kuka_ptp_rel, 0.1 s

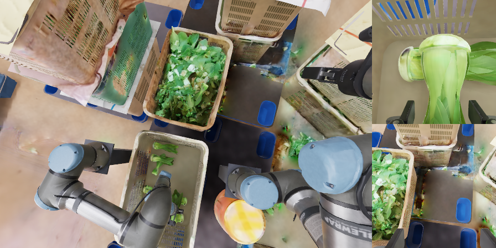R joints -74 -54 -111 -79 84 15, 369 -446 1077, 48 1 -88, -1 -100 -2, 88. L joints -195 -179 -101 21 73 -285, -332 -50 217, -35 -10 -93, 0 99 -10, 65. Camera 99 -133 1533, 17 8 -98, 16 -99 -6

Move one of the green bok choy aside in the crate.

R: GRIP(87.6)
L: PTP_REL {A1 -0.01, A2 -0.16, A3 0.24, A4 -0.07, A5 0.00, A6 -0.01}
L: GRIP(65.9)
